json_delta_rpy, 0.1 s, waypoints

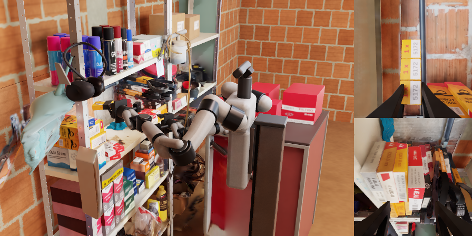R 540 -226 83, 90 -44 -1, 1 1 100, 52. L 621 135 258, 91 -42 -1, -1 0 -100, 19. Base. Camera -293 1606 825, 35 -87 -34, -93 -37 0

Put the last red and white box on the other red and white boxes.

{"right": {"position": {"x": 1.5, "y": 1.3, "z": 1.9}, "rotation": {"roll": 0.0, "pitch": 0.2, "yaw": -0.1}, "grip": 0.60}, "left": {"position": {"x": 0.4, "y": -0.4, "z": -0.5}, "rotation": {"roll": 0.1, "pitch": -0.1, "yaw": -0.5}, "grip": 0.09}}
